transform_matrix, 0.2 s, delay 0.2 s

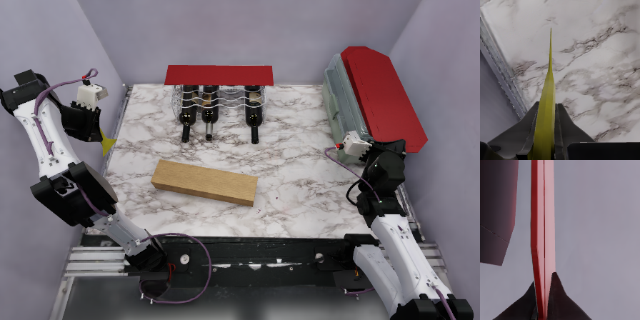R 278 -420 260, 87 -50 -4, 5 1 100, 3. L 331 472 229, 46 -21 -87, -41 -91 0, 7. Camera -110 43 852, 49 -1 -87, -1 -100 0
right matrix: 0.497 0.046 0.866 0.278 0.867 0.007 -0.498 -0.420 -0.029 0.999 -0.036 0.260; gripper: 0.003
left matrix: 0.792 -0.405 0.457 0.331 -0.349 -0.914 -0.206 0.472 0.501 0.004 -0.865 0.229; gripper: 0.007

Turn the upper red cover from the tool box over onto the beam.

right matrix: 0.506 -0.024 0.862 0.275 0.863 0.008 -0.506 -0.421 0.005 1.000 0.025 0.278; gripper: 0.000
left matrix: 0.792 -0.405 0.457 0.330 -0.349 -0.914 -0.206 0.472 0.501 0.003 -0.865 0.229; gripper: 0.000
